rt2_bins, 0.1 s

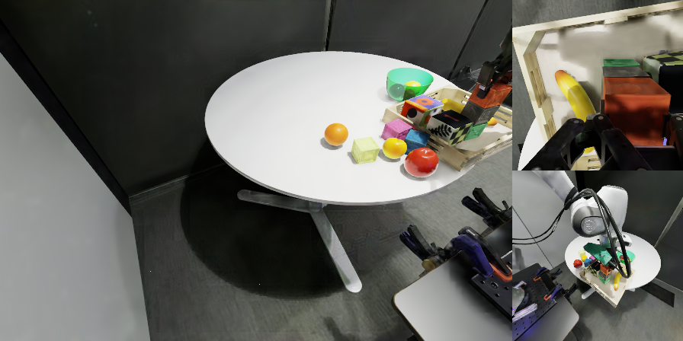R 452 -289 143, 0 0 -100, 17 99 0, 49. Camera 151 536 529, 65 -25 -71, -43 -90 -8

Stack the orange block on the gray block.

0 128 128 128 128 128 128 36
